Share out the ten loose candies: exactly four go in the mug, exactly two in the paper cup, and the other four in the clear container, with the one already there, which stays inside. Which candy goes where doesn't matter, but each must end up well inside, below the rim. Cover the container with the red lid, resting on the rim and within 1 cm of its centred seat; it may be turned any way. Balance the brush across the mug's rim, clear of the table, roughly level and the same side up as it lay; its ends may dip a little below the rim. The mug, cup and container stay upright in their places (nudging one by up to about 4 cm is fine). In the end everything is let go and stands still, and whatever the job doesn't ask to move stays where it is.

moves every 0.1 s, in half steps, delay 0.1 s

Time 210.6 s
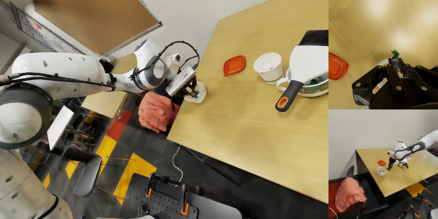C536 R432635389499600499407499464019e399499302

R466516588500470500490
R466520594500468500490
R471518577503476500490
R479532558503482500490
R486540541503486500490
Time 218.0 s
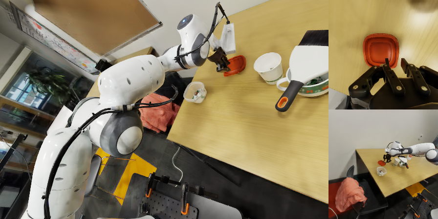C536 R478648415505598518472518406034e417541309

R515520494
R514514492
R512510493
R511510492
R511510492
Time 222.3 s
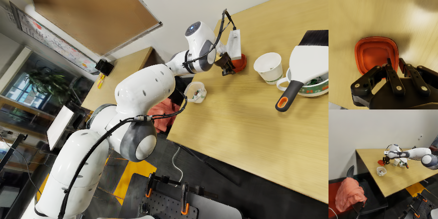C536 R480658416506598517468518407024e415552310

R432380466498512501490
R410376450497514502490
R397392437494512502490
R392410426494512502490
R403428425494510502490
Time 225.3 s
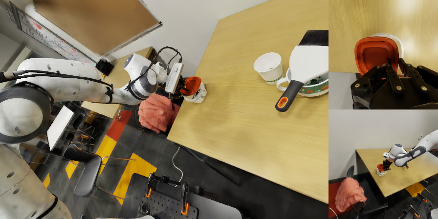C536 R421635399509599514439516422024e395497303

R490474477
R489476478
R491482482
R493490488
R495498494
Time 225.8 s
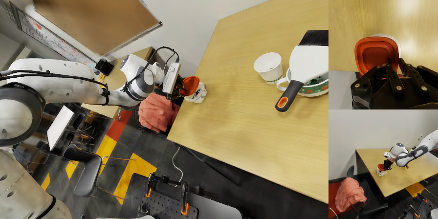C536 R420632396510598514441517421024e393494301

R497504500
R498506504
R500506507
R500504507
R500504507
R500504507
R502504506
R502504506
R502504506
R502518509
R500528510
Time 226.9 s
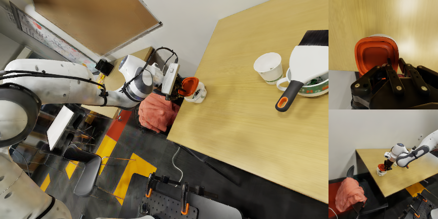C536 R419632395511598514441517421024e393494301

R499530508
R500532507
R502528506
R505524504
R505522504
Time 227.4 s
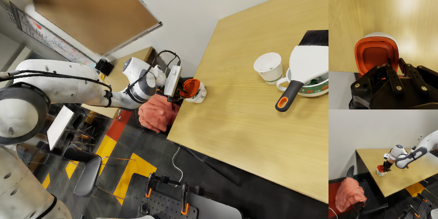C536 R418636396509599514441517421024e394496303

R507518502
R507518502
R507520502
R507516502
R507510502
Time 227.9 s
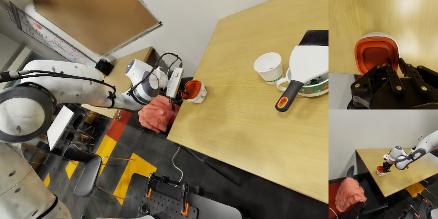C536 R418640396509599514441517421024e395498304

R507506502
R504506502
R506506501
R506506501
R503506500
R503506500
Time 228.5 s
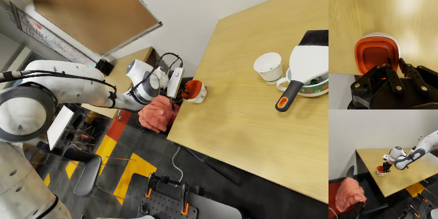C536 R419640396510599514441517421024e395499305

R502506499
R502506499
R502506499
R500506497
R500504497
R500504497
R500504497
R500504497
R500504497
R500504497500500500514
R500504497500500500514
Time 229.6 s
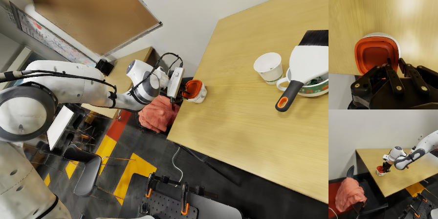C536 R419640397510598514441518421024e394499305

R499504498500500500514
R500500500500500500508
hold
R497496500
R497496500
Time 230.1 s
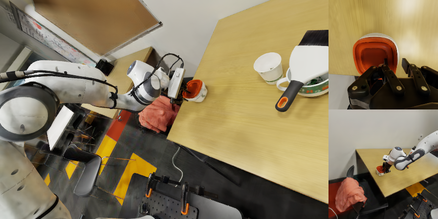C536 R419641397510598514441518421038e394499305

R497496500
R497496500
R497496500
hold
R497482500
R497466500
R497428500
R496392498
R494356492
R491336484
R481336472497500502527
R471346462497498502527
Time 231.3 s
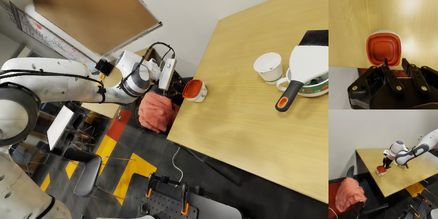C536 R419624400512598516440520422039e392492300

R462386456495496504540
R458420454495496504538
R469456459495496504529
R479476463495496504520
R489484468495496504512
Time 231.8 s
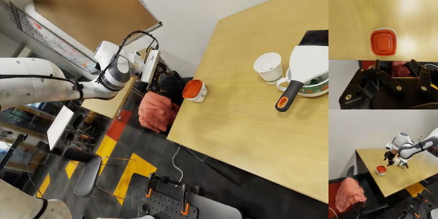C536 R414608399512598515440520422080e386483291

R492486473496498505500
R495482476
R493482478
R496482481
R495484484
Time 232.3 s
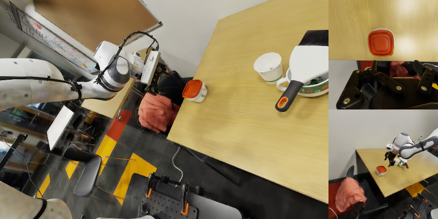C536 R414608396511598514440518422087e386482290

R496490491
R496498495
R500502500
R501504502
R501504504
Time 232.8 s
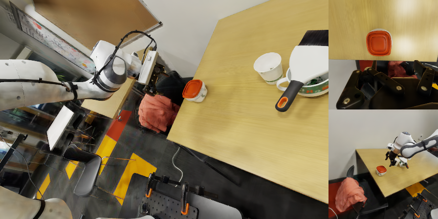C536 R413606394510599514441517421087e385481288

R502504506
R502502506
R502502506
R502502506
R502502506
R502502506
R502502506
R502502506
R502502506
R502504506
R501504504
R500504503
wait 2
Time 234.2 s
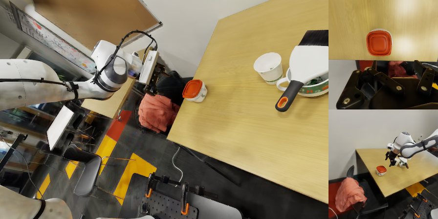C536 R413606395510599514440517421087e385481288

hold
hold
hold
hold
hold
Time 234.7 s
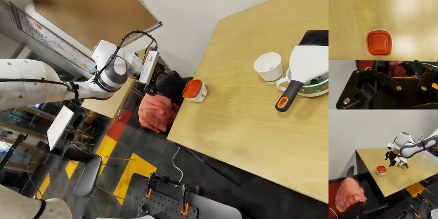C536 R413606395510599514440517421087e385481288

done
